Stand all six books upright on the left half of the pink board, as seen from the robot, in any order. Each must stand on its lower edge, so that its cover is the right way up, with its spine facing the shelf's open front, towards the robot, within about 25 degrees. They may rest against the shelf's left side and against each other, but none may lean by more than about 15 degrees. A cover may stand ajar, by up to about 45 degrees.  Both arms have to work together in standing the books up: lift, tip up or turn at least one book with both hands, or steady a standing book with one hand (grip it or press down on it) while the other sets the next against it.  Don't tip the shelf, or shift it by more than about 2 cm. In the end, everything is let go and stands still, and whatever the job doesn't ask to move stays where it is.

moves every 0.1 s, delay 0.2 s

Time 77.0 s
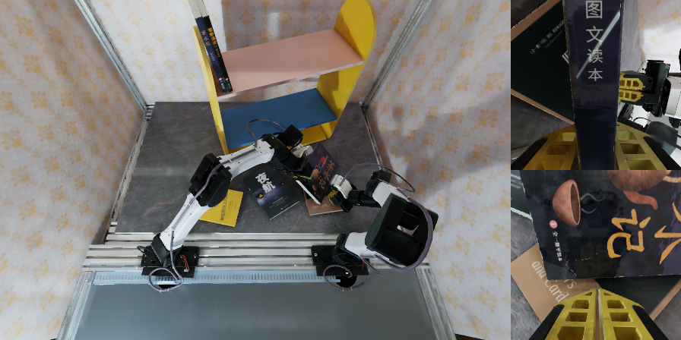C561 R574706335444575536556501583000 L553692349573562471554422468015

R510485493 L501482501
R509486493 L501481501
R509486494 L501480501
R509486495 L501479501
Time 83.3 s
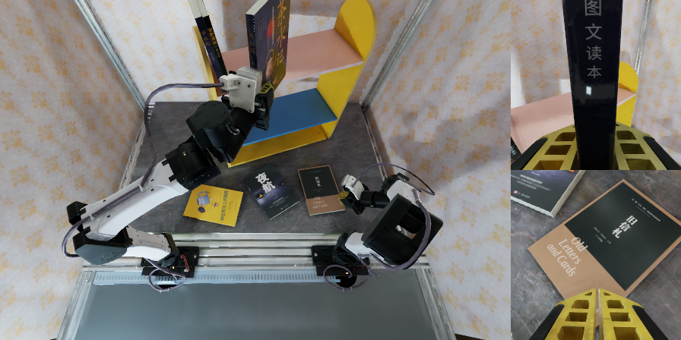C561 R581699331444575536555501584000 L504583355544486589589494455015

L510517514498493500490
L510517513498495501490
L507514509498496501490
L503508505
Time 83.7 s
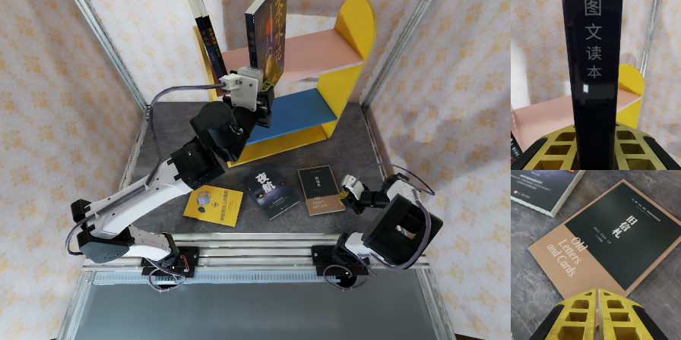C561 R581699331444575536555500584000 L505584356540485591591493459015

L500503501
hold
hold
L501503500
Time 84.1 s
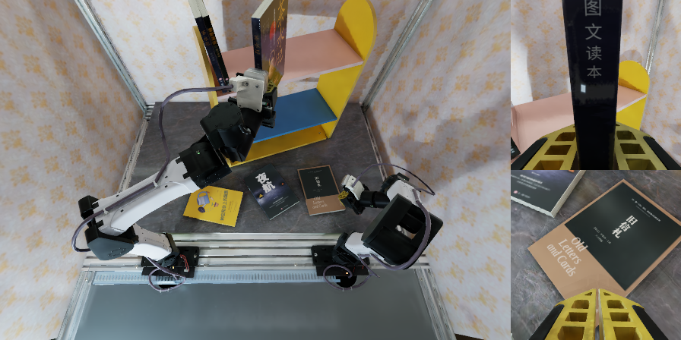C561 R581699331444575536555500584000 L506586358537486592592493462015

L501503500
L501504500
L501504500
L501504500
L501503500
L500504500
L500503500
L500503500
L500503500
L500503500
hold
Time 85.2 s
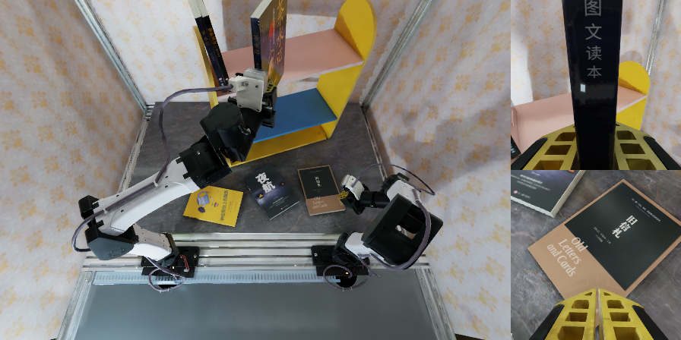C561 R581699331444575536555500584000 L506586358536486592592493463015

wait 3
L495500506500496500490
L491500512500491500490
L488501517499487500490
L486501521499484500490
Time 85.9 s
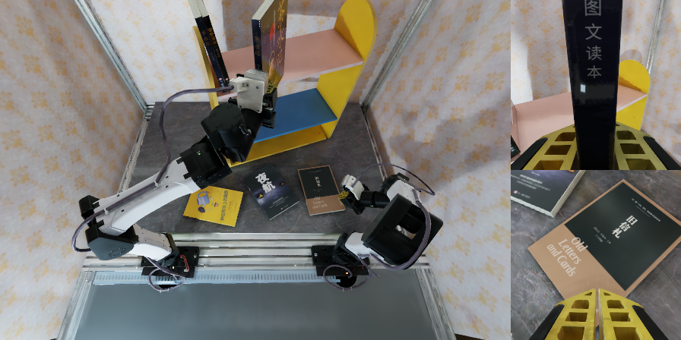C561 R581699331444575536555500584000 L506587358536487592593493463015

L486501522500482499490
L482497522501481499490
L478493520502480497490
L476489519503480496490
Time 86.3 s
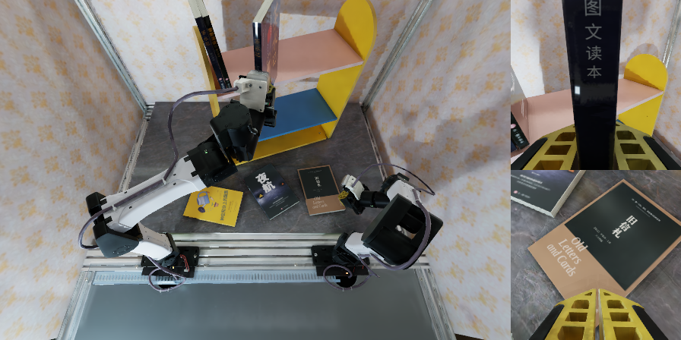C561 R581699331444575536555500584000 L504591362525490596596495474015

L474489518504480495490
L473491519504480496490
L473494519503479497490
L474498519503479497490
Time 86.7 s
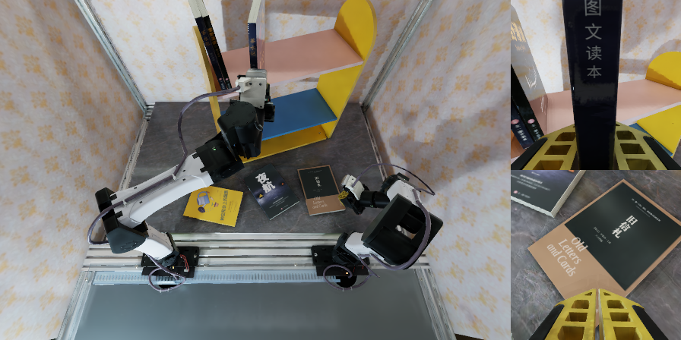C561 R581699331444575536555500584000 L499593367509490599599495491015

L477500517502480498490
L478500515502481498490
L478501513501482499490
L478502512501483499490
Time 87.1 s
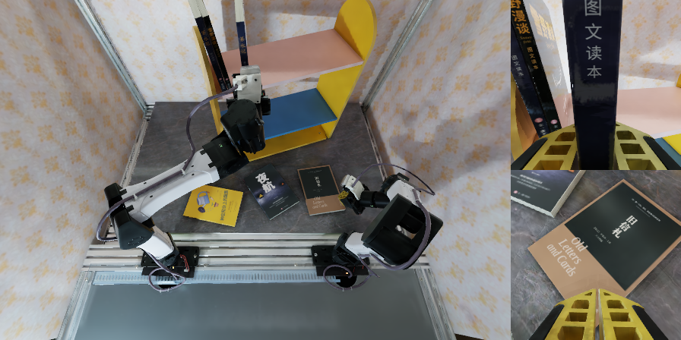C561 R581699331444575536555500584000 L493594372490489599599494510015

L476505511501482499490
L476508510500482500490
L482511508499486501490
L489515508498491503490
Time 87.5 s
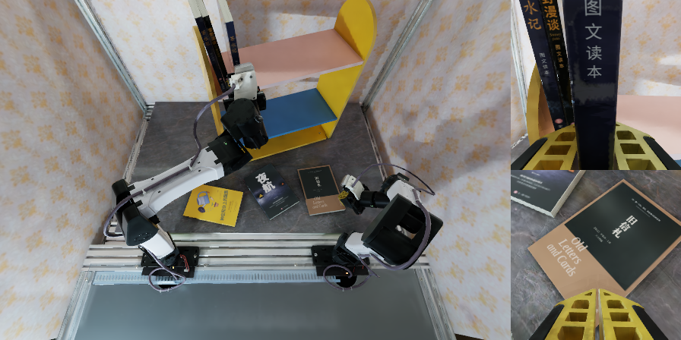C561 R581699331444575536555500584000 L486594374474487596596491525015

L495518508497495504490
L497519508496495506490
L497521508496495505490
L496521508496496504490
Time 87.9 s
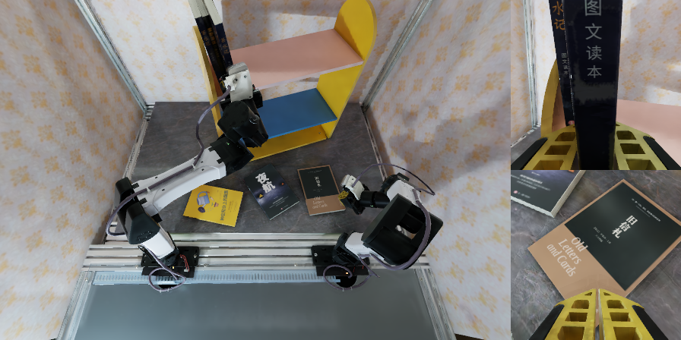C561 R581699331444575536555500584000 L484595374467486593594486531015

L497521508496496502490
L497519508497497500490
L497515508498497499490
L498514508498498499490
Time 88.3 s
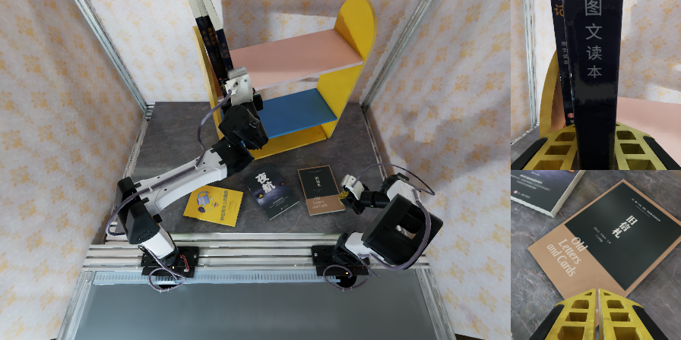C561 R581699331444575536555500584000 L484597374467486593594485531015

L498512508498498499490
L498512508498497499490
L498512508498497499530
L498512508498497499530
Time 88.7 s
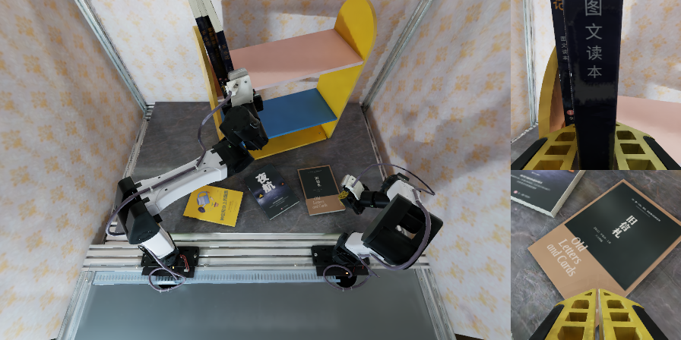C561 R581699331444575536555500584000 L484598374467486594594485530015

L498512508498497500524
L501513509497498503500
L502512508496499504500
L505512507496499505500
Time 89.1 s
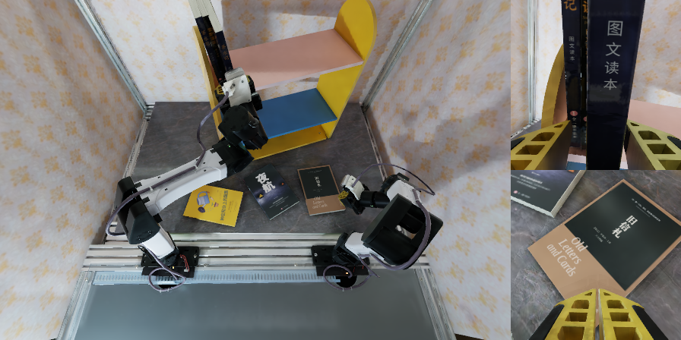C561 R581699331444575536555500584000 L482598374465486593593480532044

L506511505496500505500
L507506497496501505500
L506500488496503503500
L508498478495506501500
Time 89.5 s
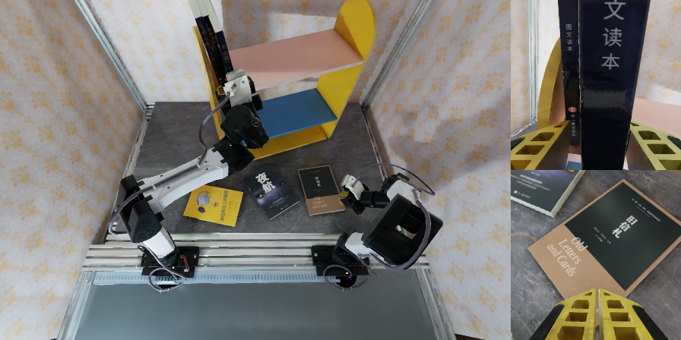C561 R581699331444575536555500584000 L483600376464487593593481533044

L509497471494508499500
L508494466495509497500
L502491467496508496500
L498492471497506496500
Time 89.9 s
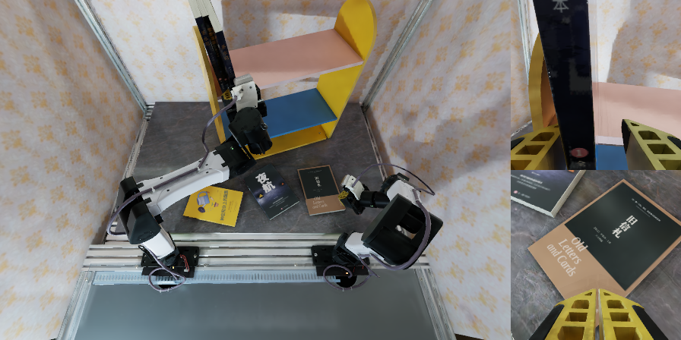C561 R581699331444575536555501584000 L487604372469492595595487529044

L498493476498504497500
L498495479498504497500
L498495482498504497500
L496493482499503497500
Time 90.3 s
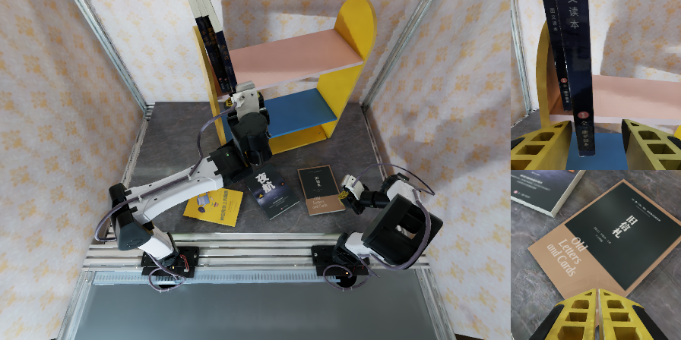C561 R581699331444575536555501584000 L490604366476496597596486523044

L495490483499503496500
L495489483500503496500
L494489485500503496500
L493486486501502495463
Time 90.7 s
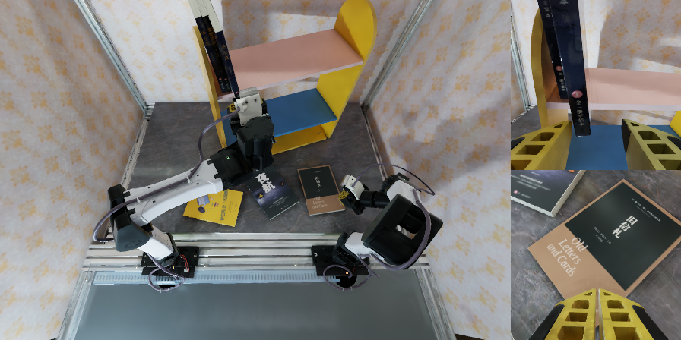C561 R581699331444575536555501584000 L492607364479499598597488521044

L492484488502501495463
L492483489502501496482
L491483489502501496500
L491483489502501496500
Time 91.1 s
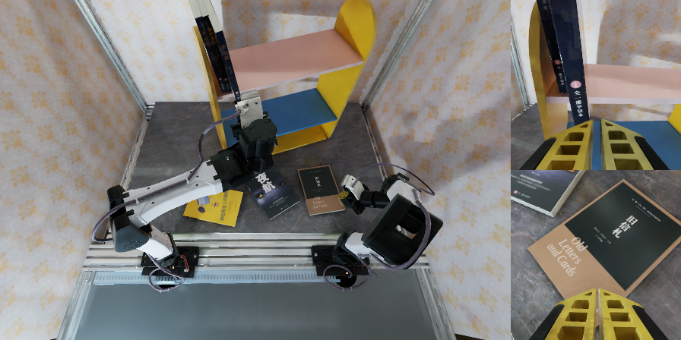C561 R581699331444575536555501584000 L493608363480501598597488520005

L491482489502501496500
L492484491502501496500
L494489494502500497500
L497495498
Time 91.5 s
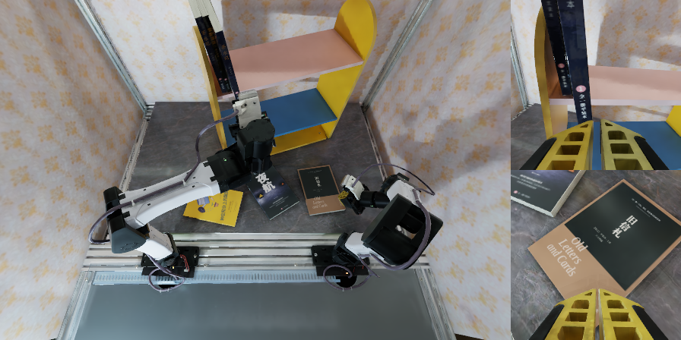C561 R581699331444575536555501584000 L492606361481500598597487519004

hold
L502501501
L502501501
L502501501
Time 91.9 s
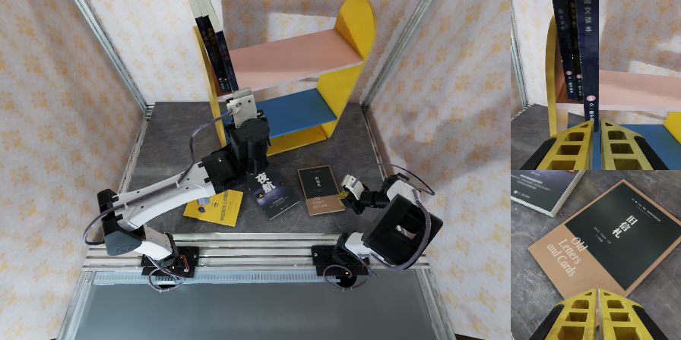C561 R581699331444575536555501584000 L490603360481500598597484519004

hold
L502500501
L502501501
L502501501
L502502501
L502502501
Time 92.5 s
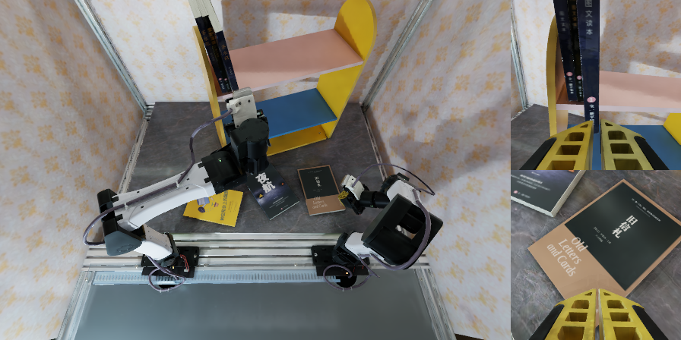C561 R581699331444575536555501584000 L490603360481499598597484519004

L502503501
L502503501
L502503501
L502503501
L502503501
L502503501
L501502501
hold
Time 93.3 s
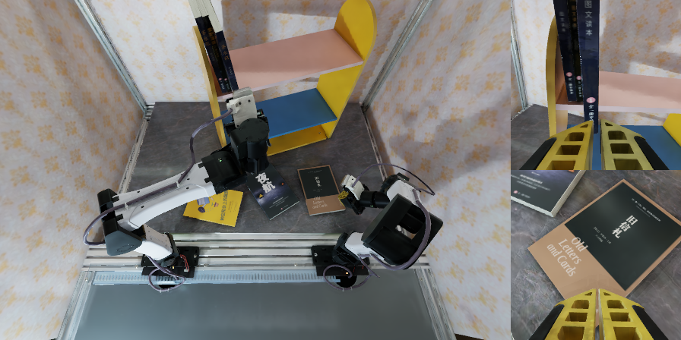C561 R581699331444575536555501584000 L490603360481499598597484519004

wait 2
L496501504500499501500
L492501509499497501500
L491501514499495501500
L491501517499494501500
L489500524500493501500
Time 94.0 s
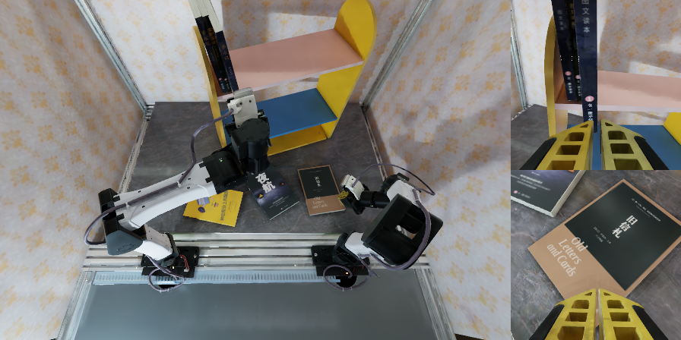C561 R581699331444575536555501584000 L490603361480499598597484520004

L486498527500492501500
L487496521500493500500
L488495521500493499500
L489495519500494499500
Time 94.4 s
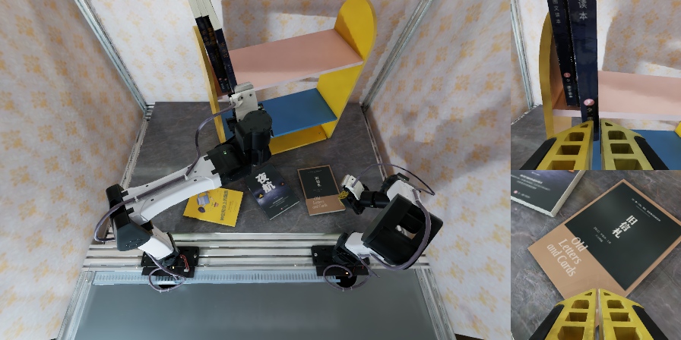C561 R581699331444575536555501584000 L488605367474500596596486526004

L488496520500494500500
L488499515500495500500
L489499513499496501500
L491498512500496500500
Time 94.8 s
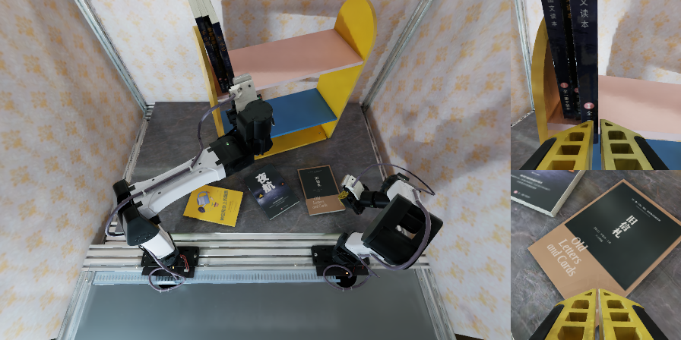C561 R581699331444575536555501584000 L487604372469499595594485531004

L491498514500496500500
L490499514499496500500
L491499514499496500500
L491499514499496501500
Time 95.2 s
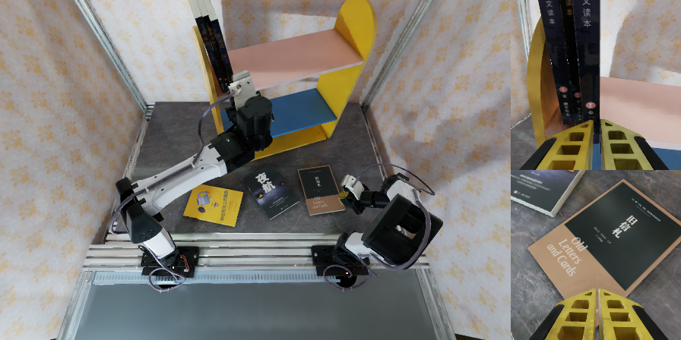C561 R581699331444575536555501584000 L486604375466499594593485533004

L492500511499497501500
L492500508499497501500
L493500506
L493500505
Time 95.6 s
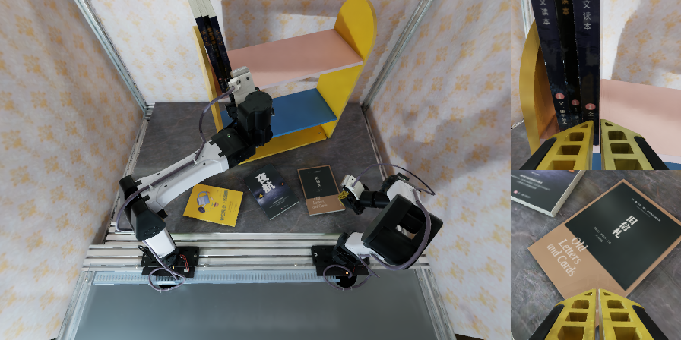C561 R581699331444575536555501584000 L485604377464499593592484535004

L493500505
L493500505
L494500505
L495501503
L497501502
L497501501
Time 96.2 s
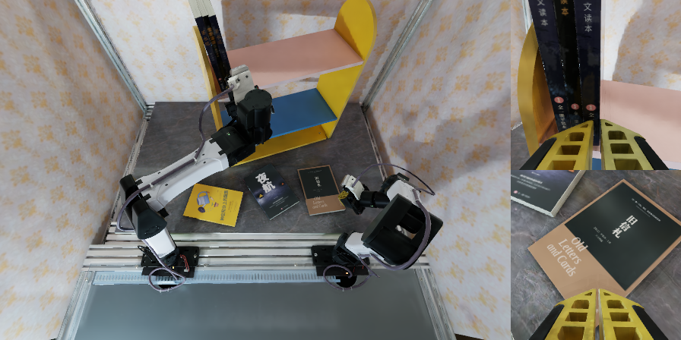C561 R581699331444575536555501584000 L484603378463499593592485536004

L498501501
L498501501
L498501501
hold
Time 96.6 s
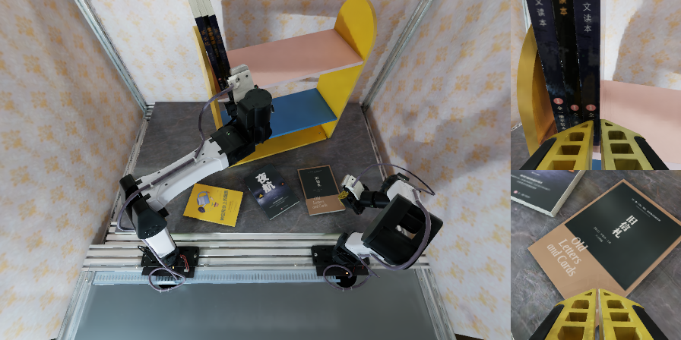C561 R581699331444575536555501584000 L484603379463499593592485536004

hold
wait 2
R494491499501498500514 L502501494
R487482498501495500512 L504501488
R474479496500494501522 L505501484498501499505
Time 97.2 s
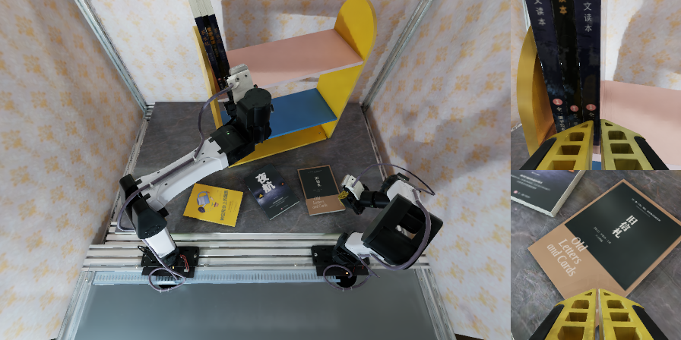C561 R581699331444575536555500584001 L484603379463499593592485537004

R462479494499493502513 L506502480497502497505
R456480494498494502508 L505501477496502495500
R468487494497498503500 L507496479498503495500
R467494492495500504509 L507496477497505493500
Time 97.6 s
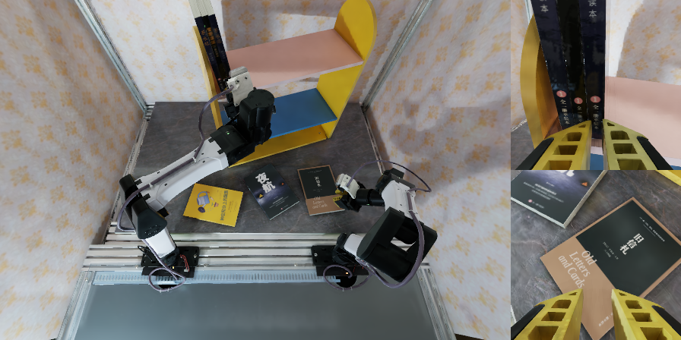C561 R573694331444575534547495588024 L483606378461502592591487539008

R464498492494501505509 L507502476495506493500
R463498493496500503505 L507502476495506493500
R464497498499501502507 L505511470493508490506
R465498502500502501507 L503521466489510489506
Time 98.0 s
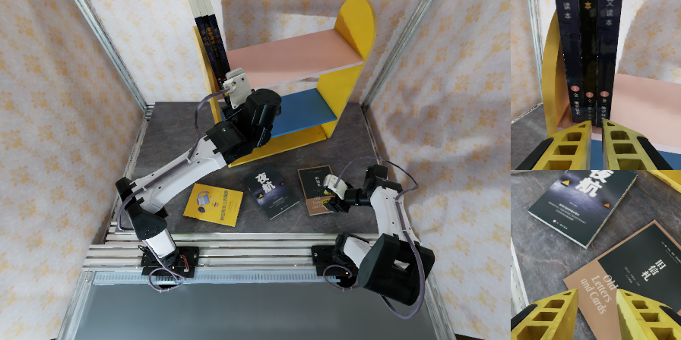C561 R561691327440575529542499591033 L482604373462507592591482539008

R474499505 L503520470490510490500
R477499508500504500506 L495520467489511488505
R477499510501505499506 L487520464489511485505
R474499509502503499500 L483519461490511484500
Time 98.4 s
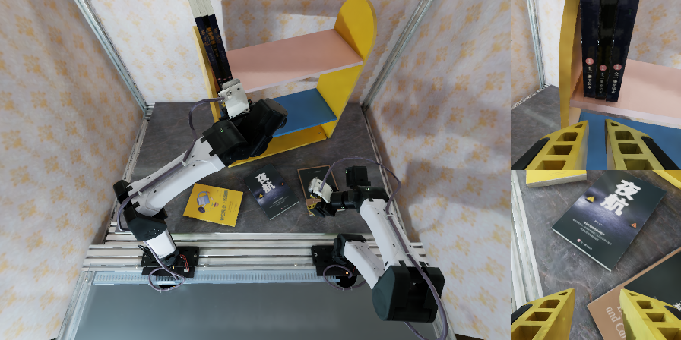C561 R549691323437574524538503593041 L482610367466517593591480537014

R472498509504503499507 L481522461490511483505
R472498512504504500507 L482527465489511484505
R470497512505504500500 L483532468489511485500
R468497513505505501507 L483533471489511485500
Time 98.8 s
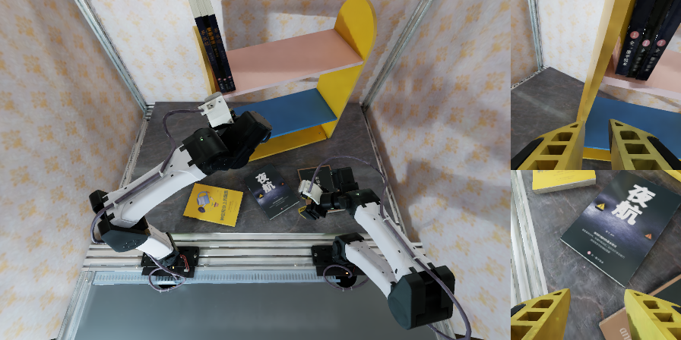C561 R540692321438576520535505593050 L474617359474530592590472534021

R465497514506504501507 L482533473490510485500
R463498514506504501500 L481531475490510484500
R473496517506505502500 L491519482494508486500
R469496517506505502510 L494518484495509485507
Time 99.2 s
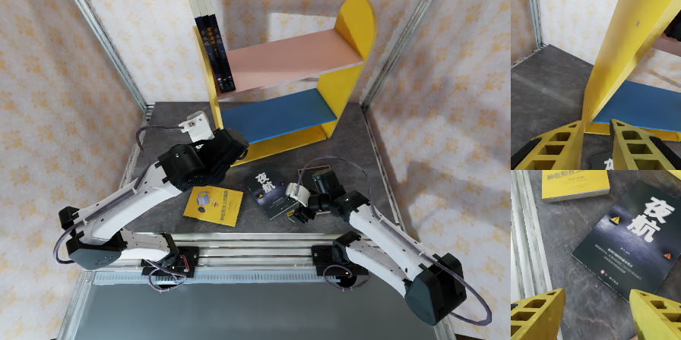C561 R530693319438576518532504595058 L465628351483543589589469532022

R462495516507504503510 L494521485495509485507
R452496512507502504505 L486530482494510485500
R461491516508503505500 L494517486497509486500
R458486520510504507511 L496515487497510486500
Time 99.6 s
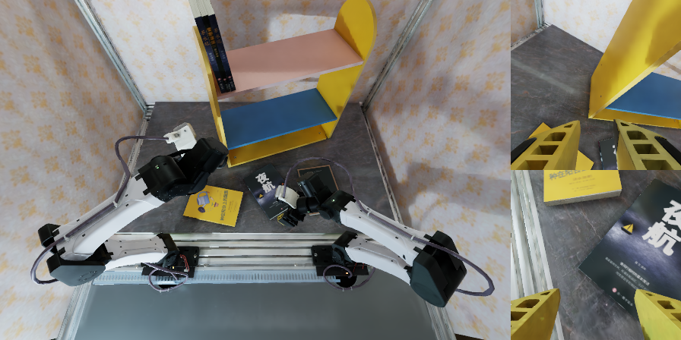C561 R522697317440579514531506595067 L457637346489552585587464534029

R452485520510503508511 L497518488497511486500
R442486516510500508506 L490528486495512486500
R452484518509502508500 L498518488498512488500
R451485519510502509500 L503513490499513488507
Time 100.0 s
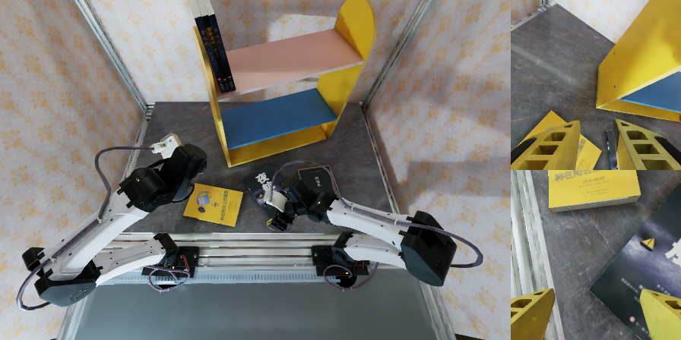C561 R513701315442580512529506596078 L449645342494559580583459536029

R448488518509501509500 L505514492499514488507
R441494514508498509500 L499521492498514488500
R451491514508499509500 L504513493500513490500
R458493515509499510500 L507512493501515489500
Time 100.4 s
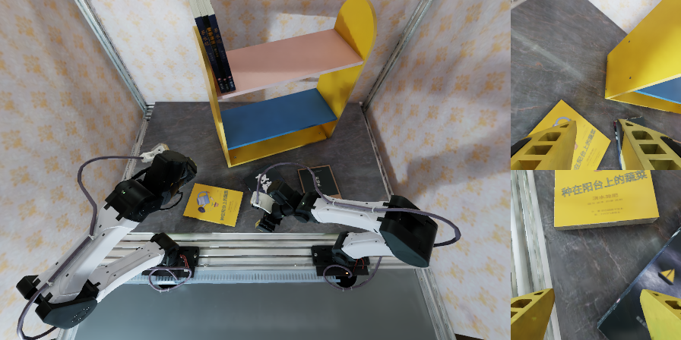C561 R502703315441580511526506596078 L441653338500565576580455539036

R461498515509498510500 L505515494501517488500
R466506514508498509500 L497521493500515488505
R471511513507499509500 L499519492501517488505
R475505513508500510500 L506516494502521488500
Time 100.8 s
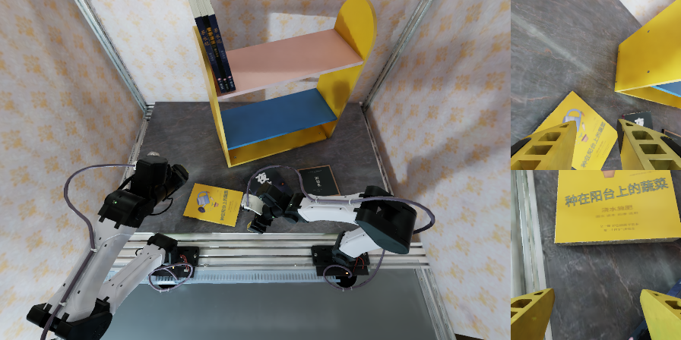C561 R495708315441580509523505597078 L434661335505571570576451543037

R481506511507500508500 L507517494502521488500
R487505508506501506500 L507520493501522488500
R491503507505501504500 L507522491501523488500
R493502506504501503500 L505528491499523487505
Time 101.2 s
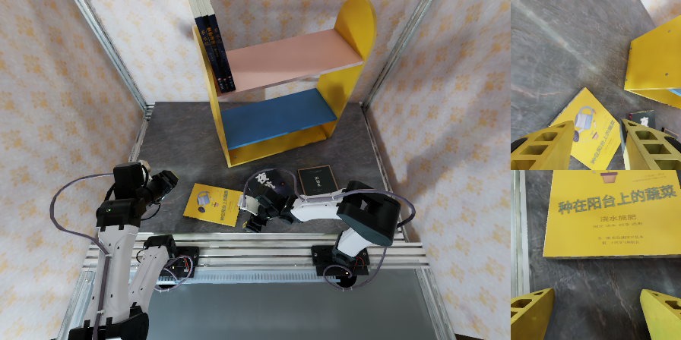C561 R491711317437576511521503598078 L426668333513573567570445545040

R494502505503501502500 L504532490498524486505
R494502505503501502500 L511522493501522489500
R494502505503501502500 L510520493502522489500
R495502504 L510519494503521489500
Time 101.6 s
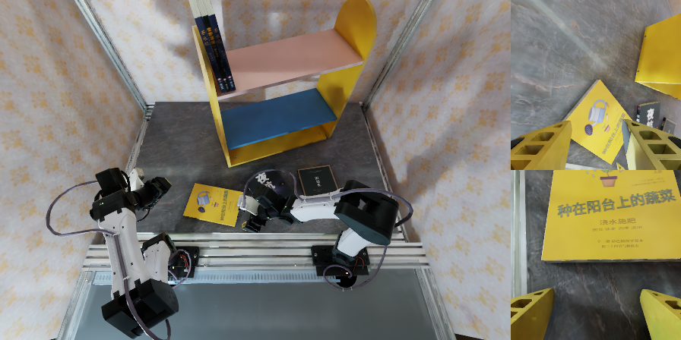C561 R490712317435575512521503598078 L419678330526577558566442548045

R498502502 L505520494502517488500
R500502501 L507520496501516488500
L511515497503515489500
L512511498504514490500
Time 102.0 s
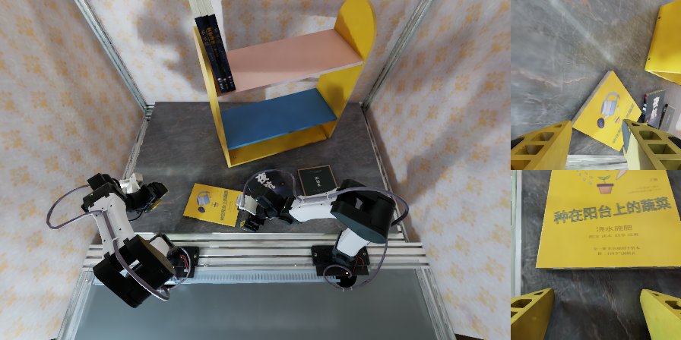C561 R488712319434574514521501598078 L415687328539578549564439546045

L512508499504512491500
R501502499 L513505500504510491500
R501502499 L513500501505508493500
R501501499 L513498502505507492500
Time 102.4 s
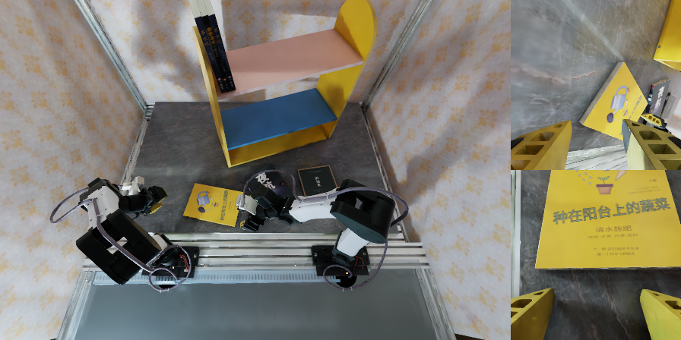C561 R488712319434573514522500598078 L414693326548577542564436544045

R501501499 L513499502504506492500
R501501499 L512500503503506491500
R501501499 L512499504503506491500
R501501499 L511496504504505493500
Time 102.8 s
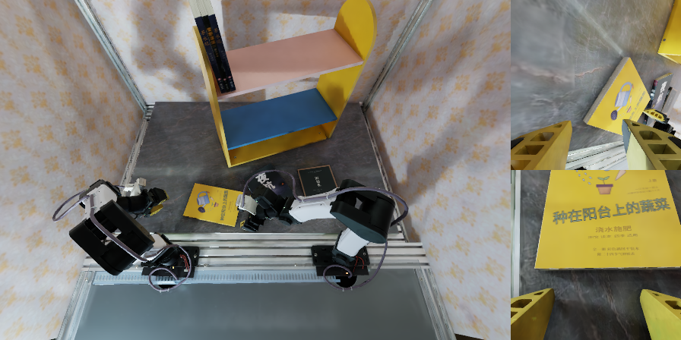C561 R488712319434573515522500598078 L414696325553576538563435543045

L510492505506504495500
L510490506507503496500
L510490506507503496500
L510490506507503496500
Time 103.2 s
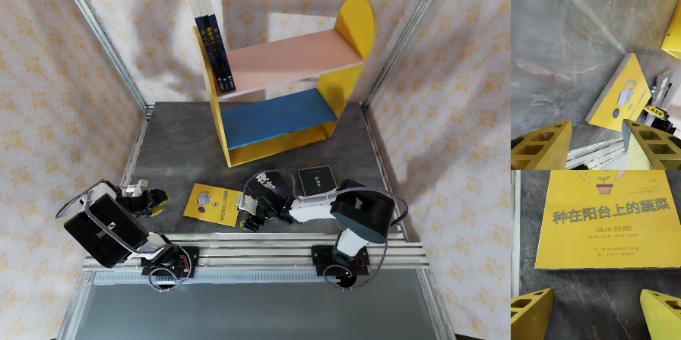C561 R488712319434573515522500598078 L415698325556575535561434544045

L510490506507503496500
L509490505506502496500
L508492504504501496500
L505494503503501498500
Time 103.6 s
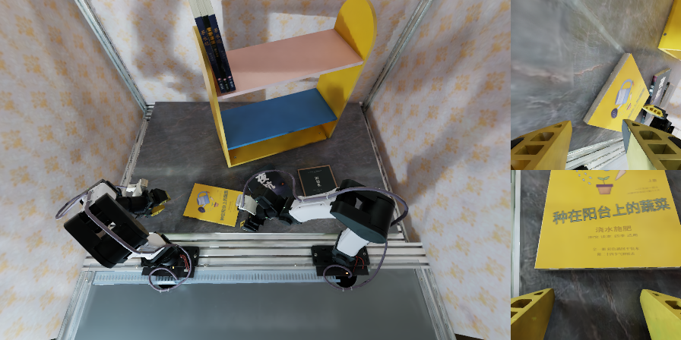C561 R488712319434573515522500598078 L415697325557574536561432541045

L503496502
L502497501
hold
hold
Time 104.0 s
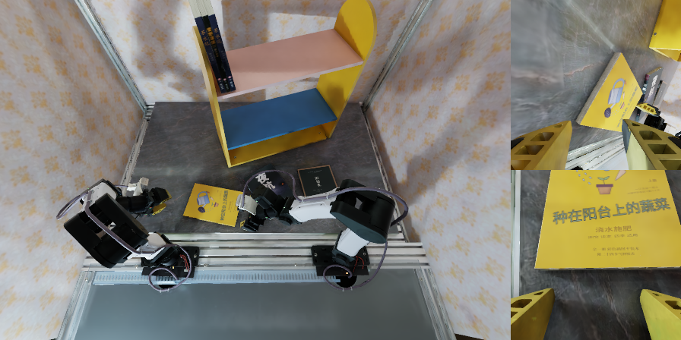C561 R488712319434573515522500598078 L417695326559571538559429539045

hold
hold
hold
R500500501499499499500
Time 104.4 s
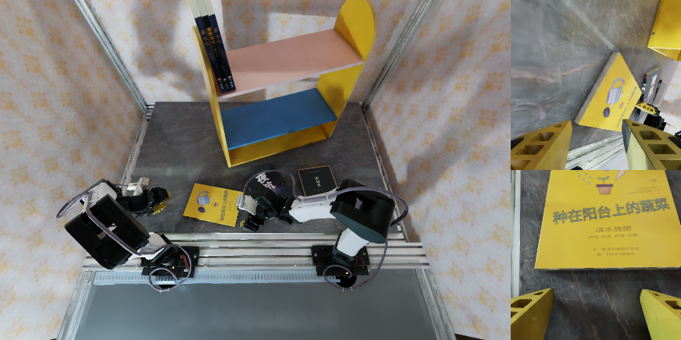C561 R488712319434573515522500598078 L417695326559571538559429538045

R499499502499498499500
R494500503
R489501505
R483502504500500500500
R479503501500503500500
R477503497500507500500
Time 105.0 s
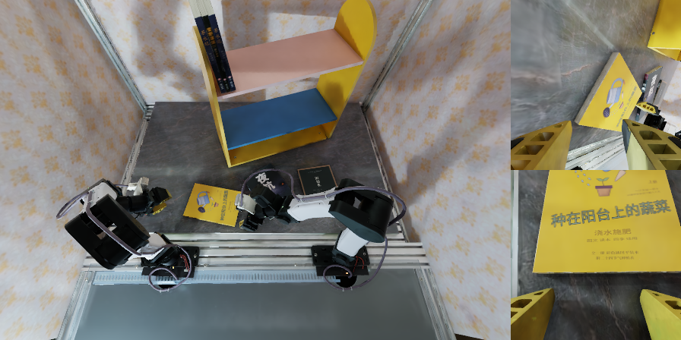C561 R487712319434574514521500598078 L417695326559571538560429538045

R476503495500511500500
R475503496500514500500
R476504498500516500500
R476504501500517500500
